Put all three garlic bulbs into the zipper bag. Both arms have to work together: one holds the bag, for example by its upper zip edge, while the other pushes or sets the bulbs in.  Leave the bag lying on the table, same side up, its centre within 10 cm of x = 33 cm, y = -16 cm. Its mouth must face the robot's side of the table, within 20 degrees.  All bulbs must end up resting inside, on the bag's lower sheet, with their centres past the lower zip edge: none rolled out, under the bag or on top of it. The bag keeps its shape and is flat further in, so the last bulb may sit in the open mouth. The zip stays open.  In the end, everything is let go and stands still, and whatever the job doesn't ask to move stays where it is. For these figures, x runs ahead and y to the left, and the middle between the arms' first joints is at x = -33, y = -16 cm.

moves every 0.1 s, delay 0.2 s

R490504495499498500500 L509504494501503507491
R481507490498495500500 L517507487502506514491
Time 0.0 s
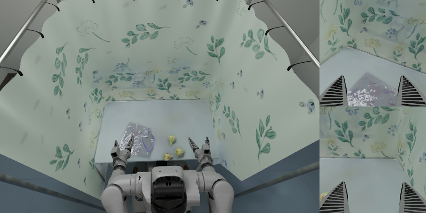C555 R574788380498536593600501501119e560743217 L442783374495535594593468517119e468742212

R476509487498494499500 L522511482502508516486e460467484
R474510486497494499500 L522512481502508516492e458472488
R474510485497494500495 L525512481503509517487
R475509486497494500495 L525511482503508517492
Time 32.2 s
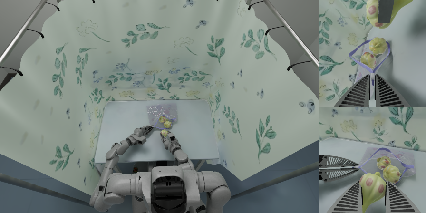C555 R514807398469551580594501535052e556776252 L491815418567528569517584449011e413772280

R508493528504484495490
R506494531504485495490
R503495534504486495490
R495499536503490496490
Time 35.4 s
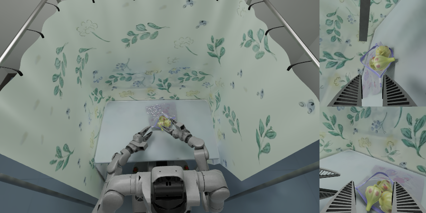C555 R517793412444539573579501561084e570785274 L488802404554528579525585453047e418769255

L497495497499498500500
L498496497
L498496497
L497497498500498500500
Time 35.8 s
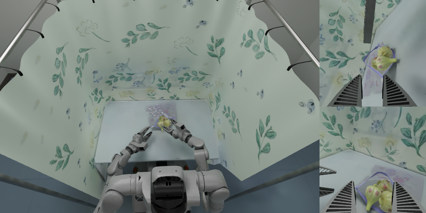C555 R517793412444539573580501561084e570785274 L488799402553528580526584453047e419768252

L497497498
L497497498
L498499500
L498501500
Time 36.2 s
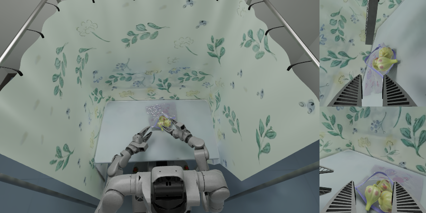C555 R518793412444539573580501560084e570785274 L487798401552528581527584453047e419768250

L498501501
L498501501
L498501500
hold
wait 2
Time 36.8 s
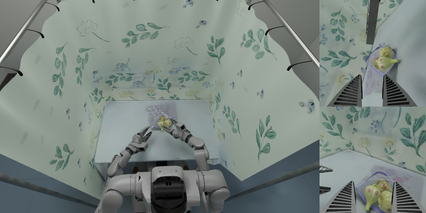C555 R518793412444539573580501560084e570785274 L487797401551528581527584454047e419767250

hold
hold
hold
hold
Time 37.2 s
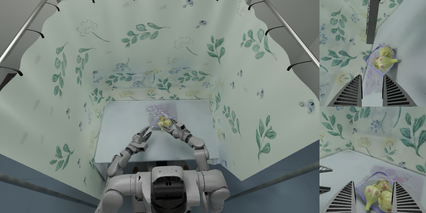C555 R518793412444539573580501560084e570785274 L487797401551528581527584453047e419767249

hold
hold
hold
hold
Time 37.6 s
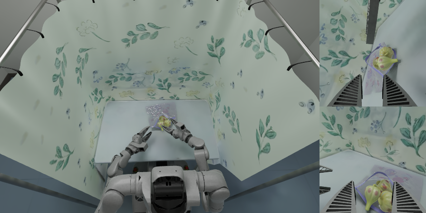C555 R518793412444539573580501560084e570785274 L487797401551528581527584453047e419767249

hold
hold
hold
hold
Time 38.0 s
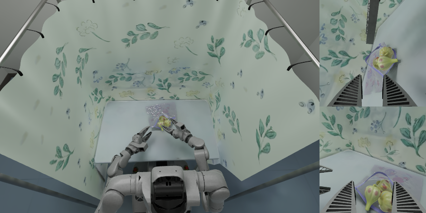C555 R518793412444539573580501560084e570785274 L487797401551528581527584453047e419767249

done
